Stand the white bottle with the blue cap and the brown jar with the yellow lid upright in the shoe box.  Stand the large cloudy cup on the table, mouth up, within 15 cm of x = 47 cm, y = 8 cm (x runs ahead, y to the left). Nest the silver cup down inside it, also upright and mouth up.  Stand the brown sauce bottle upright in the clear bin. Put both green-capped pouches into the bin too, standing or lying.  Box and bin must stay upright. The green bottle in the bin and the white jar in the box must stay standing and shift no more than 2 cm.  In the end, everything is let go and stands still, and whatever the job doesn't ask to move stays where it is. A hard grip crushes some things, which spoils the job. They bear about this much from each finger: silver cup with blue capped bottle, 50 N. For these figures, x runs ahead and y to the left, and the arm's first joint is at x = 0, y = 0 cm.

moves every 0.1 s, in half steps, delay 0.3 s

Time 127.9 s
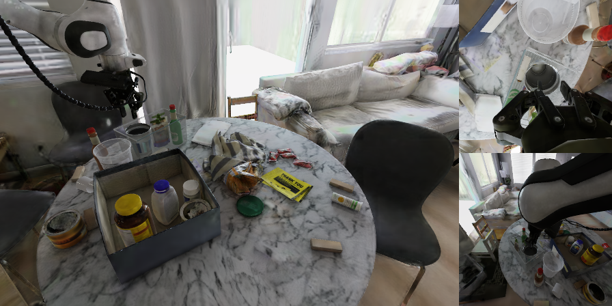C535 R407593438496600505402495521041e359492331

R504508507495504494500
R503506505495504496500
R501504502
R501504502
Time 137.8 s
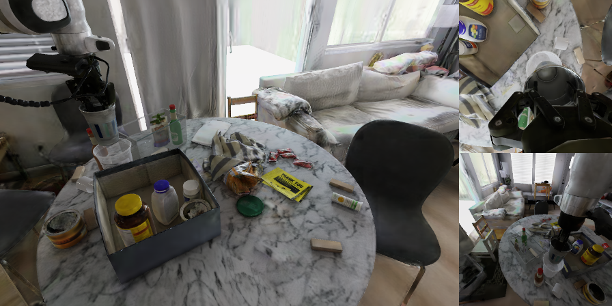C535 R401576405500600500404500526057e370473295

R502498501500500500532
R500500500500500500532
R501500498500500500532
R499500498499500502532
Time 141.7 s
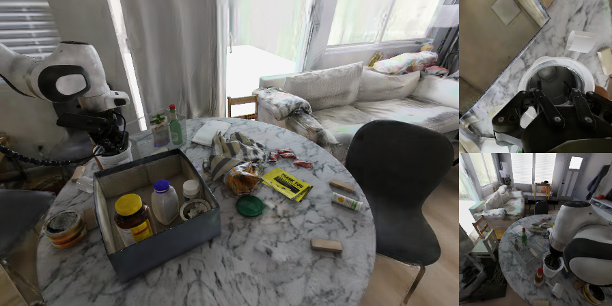C535 R402614406501600499404501527044e362481317

R501476498
R501450498
R499410496
R499378489
R480378496504498499500
R463388504513494498500
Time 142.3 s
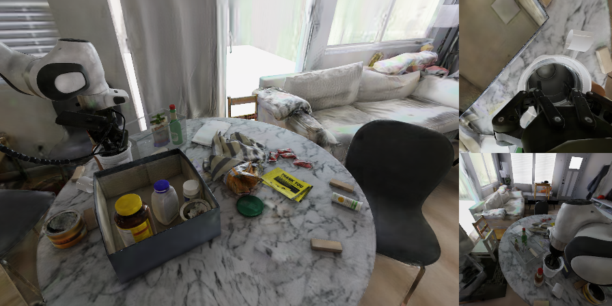C535 R402611406501600501403501526044e363480315

R445414509518490497500
R431438509518490495500
R430454513518490495500
R448472508514494496500
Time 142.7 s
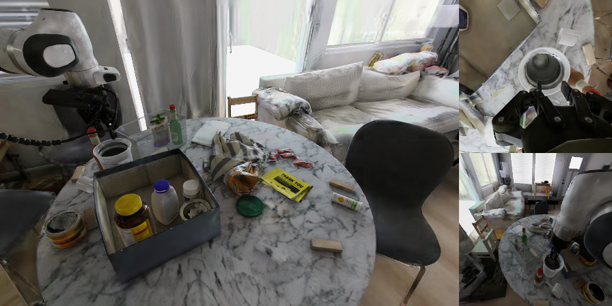C535 R399595409501600506403500523044e366475304

R458478509512496495510
R468482509512496495510
R472482511512496495508
R474484509510496495500
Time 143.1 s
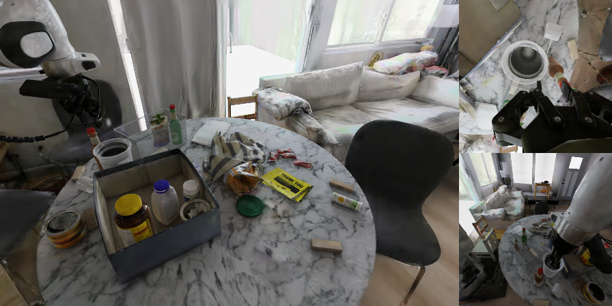C535 R388587412501599516401498516045e368473296

R482488505507498496500
R484490504506500495500
R489492503506500495500
R489492503506500495500
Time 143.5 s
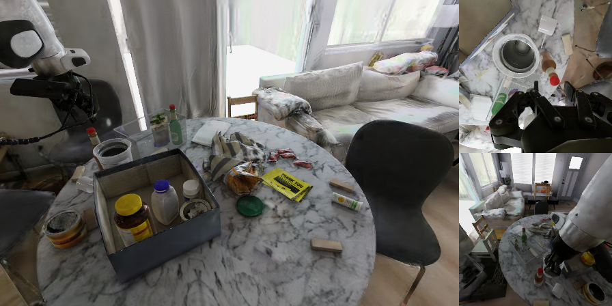C535 R383585414501598522401498513054e369472293

R489492503506500495500
R488492505
R491492504503500497500
R496494501
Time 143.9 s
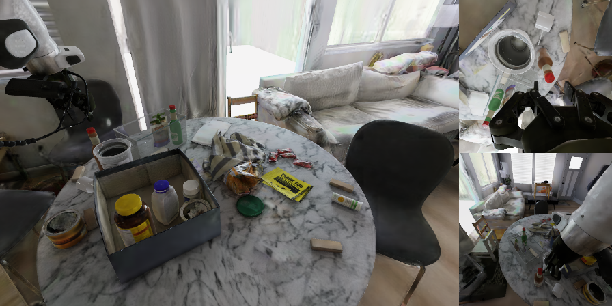C535 R380584415502597525401499511054e369472292

hold
R503500497
R505500497
R505500497
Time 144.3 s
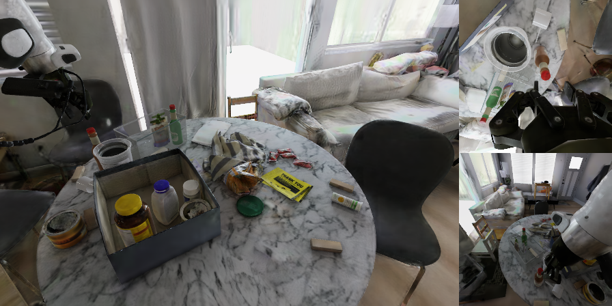C535 R378583416501596527401499510054e369472291

R504500499
hold
hold
hold
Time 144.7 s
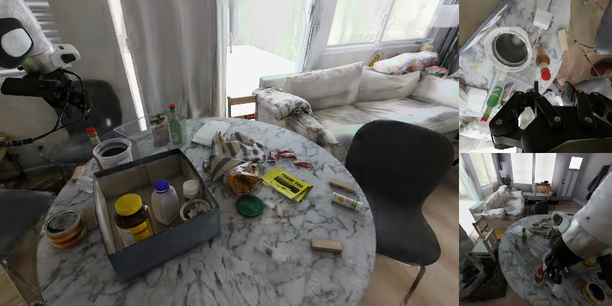C535 R379583416502596527401500510054e369472291

R503516505
R504532507
R504554514
R506572523
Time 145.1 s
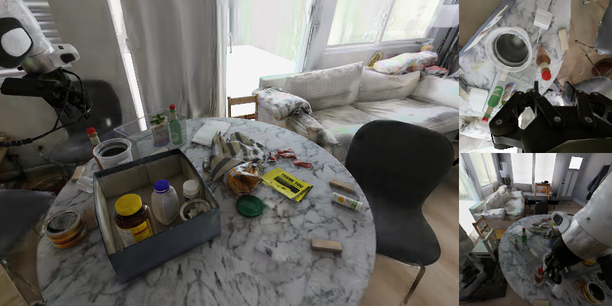C535 R379583415503596527401500511054e369472291

R507580527
R508580529
R508570529
R509558528
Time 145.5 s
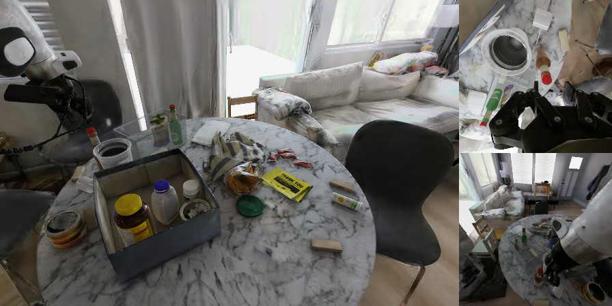C535 R378588416503596528401499512054e368472294

R507542525
R505530524
R505518524
R506512523
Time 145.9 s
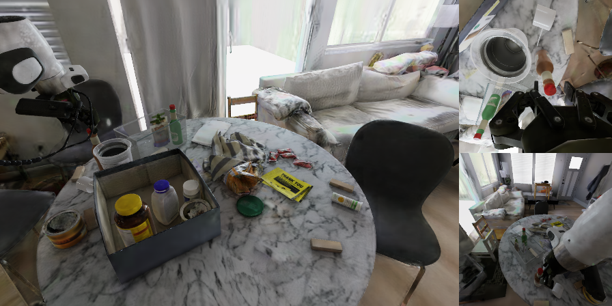C535 R379597417503596527401500512054e364474301

R506508521
R505508520
R505508518501498498460
R505508518501498498460
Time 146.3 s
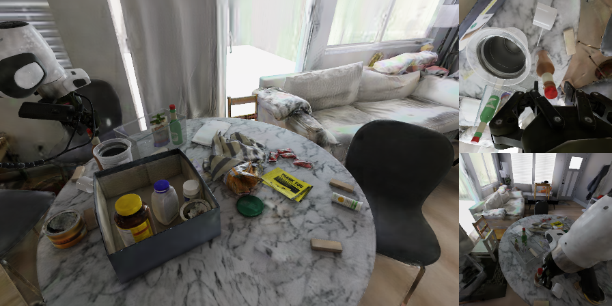C535 R379599418503596527401500512054e363475303

R506508516501500498460
R505508512498500499460
R504506507498500499470
R504506501498500499474
